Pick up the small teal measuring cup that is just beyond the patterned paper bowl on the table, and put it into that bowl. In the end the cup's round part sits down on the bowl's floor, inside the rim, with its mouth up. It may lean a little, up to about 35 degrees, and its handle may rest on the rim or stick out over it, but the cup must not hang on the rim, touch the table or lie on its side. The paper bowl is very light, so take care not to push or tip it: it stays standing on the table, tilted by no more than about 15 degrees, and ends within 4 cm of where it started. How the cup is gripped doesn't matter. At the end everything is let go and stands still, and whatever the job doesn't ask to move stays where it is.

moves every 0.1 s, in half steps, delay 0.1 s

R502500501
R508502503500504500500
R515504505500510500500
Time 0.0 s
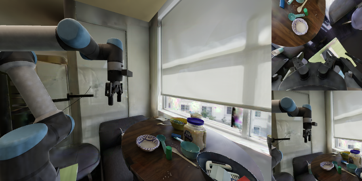C504 R469527364498600499474498403085

R527508509502518501500
R540512514502526501500
R551516517503534499500
R562520521503542499500
R574526525504550499500
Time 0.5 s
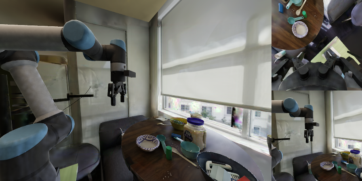C504 R475529366499600500461499408085

R583532530504556499500
R590538533506562500500
R597544537506566502500
R602550541506570502500
R608556543506574502500
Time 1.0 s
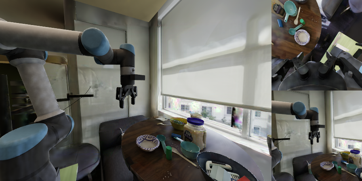C504 R489534370499600503433501425085

R611564546508578503500
R612570551507582504500
R611578553507584504500
R610584554506584506500
R610590556508586507500
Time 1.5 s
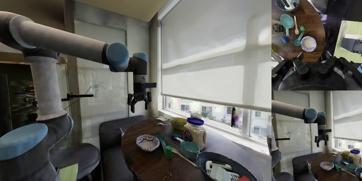C504 R504543377499600506410502456085

R607596558508586507500
R603602558508584507500
R596606558508584509500
R592608559508582509500
R584608558507580511500
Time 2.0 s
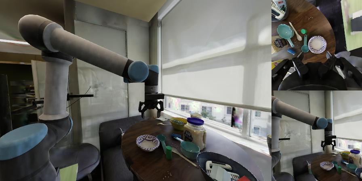C504 R520558385500599511400500499085

R578608556507576511500
R571606554507572511500
R563604551507568511500
R555600548507564511500
R548594544505558510500
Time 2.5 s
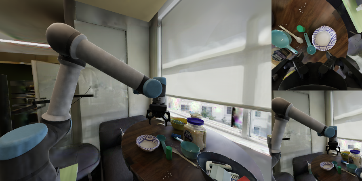C504 R531573392500599514407494536085

R542586539506552508500
R535578535504546508500
R526566530504538508500
R519554524502530505500
R513540519502522505500
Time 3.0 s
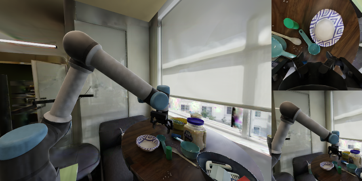C504 R537585398500599517420490559085

R506528513501514503500
R504518508501508503500
R501512504
R499508504
R499506504
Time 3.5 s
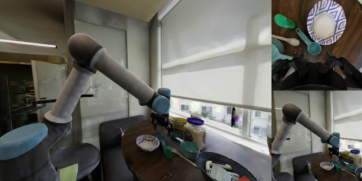C504 R538587399500598517423489563085

R497504503
R497504501
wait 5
R498512499
R498522499
R498534499
R497540501
R497544501
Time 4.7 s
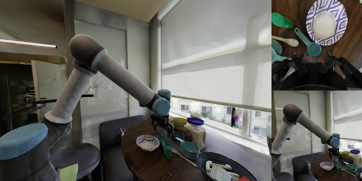C504 R538590399499598518423488563085

R498546499
R498540499
R498534499
R498522499500500500460
R498512499500500500460
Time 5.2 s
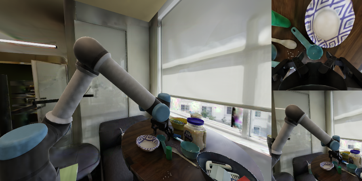C504 R538596399499598518423488563085

R498506499500500500460
hold
R502496507500500500460
R507488515500500500471
R505456516485500499476
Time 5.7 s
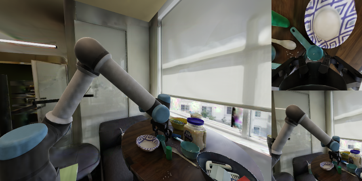C504 R538596399499598518423488563058

R506430519473500499476
R491410508460500499476
R476396496452500498490
R456400481452500498490
R439406469454500497490
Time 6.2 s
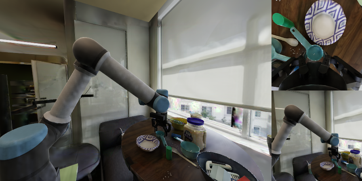C504 R536587401499600501423499564058

R434418463461500497490
R435430461467500497490
R451448471478500497490
R468464481486500497490
R482478490492500497490
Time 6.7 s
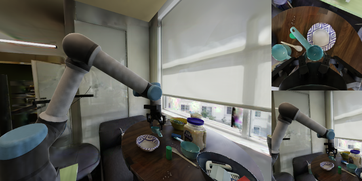C504 R527577396499598483423511563058

R491486495
R495490496
R499492497
R499492497
R500494500
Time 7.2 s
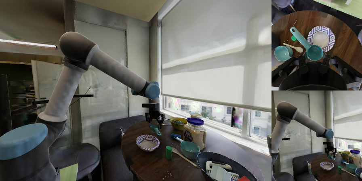C504 R526576395500598481423512563058

hold
hold
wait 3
R493506496
R484510490
R475516487
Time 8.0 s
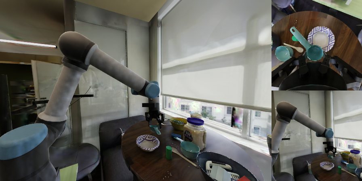C504 R525576395500598481423512563058

R470520483
R466522482
R467524480
R467526480
R468528481
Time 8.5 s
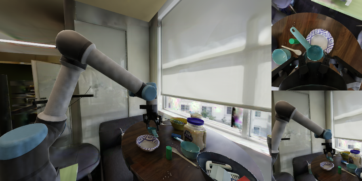C504 R521579392500598481423512562058

R470532481
R472534482
R474536485
R475538485
R477540486
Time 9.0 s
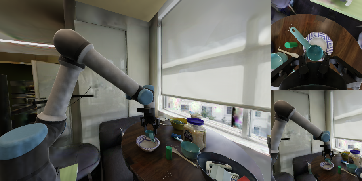C504 R517583390500598481423512562058

R481542487
R483544488
R486546491
R488550492
R492550493
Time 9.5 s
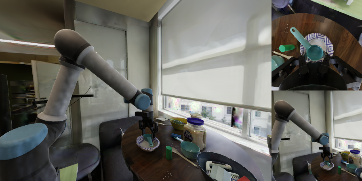C504 R514590389501598482423512563058

R494546494
R496540494
R498528495501500503515
R497518497501500503515
R497508497501500503515
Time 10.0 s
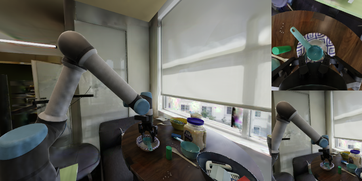C504 R514594389501598482423512562058

R499502497499500502515
R499482497499500502515
R499462497
R501424498500500500512
R501392498500500500512
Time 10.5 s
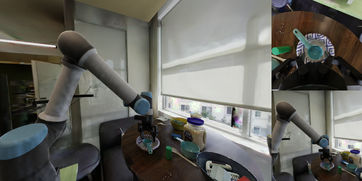C504 R513590389500598482423511562073

R503376499500500500512
R503370499500500500512
R503400499500500500506
R503430499
R503460499
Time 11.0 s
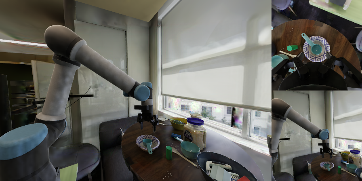C504 R513575389499598482423511562085

R503478499
R503490499
R503494499
R503496499
hold
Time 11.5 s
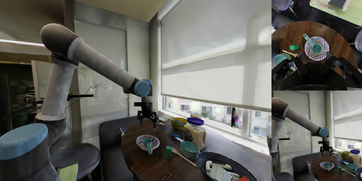C504 R513572389499598482423511562085

hold
hold
hold
hold
hold
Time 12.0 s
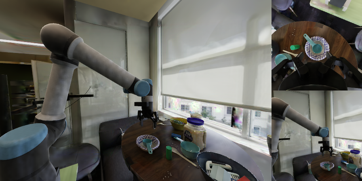C504 R513572388500598482423511562085

hold
hold
hold
hold
hold
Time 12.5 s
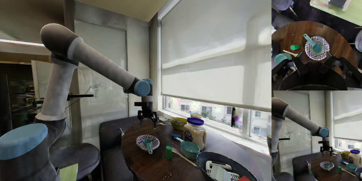C504 R513572388500598482423511562085

hold
hold
hold
hold
hold
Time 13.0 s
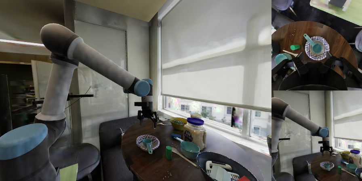C504 R513572388500598482423511562085

done
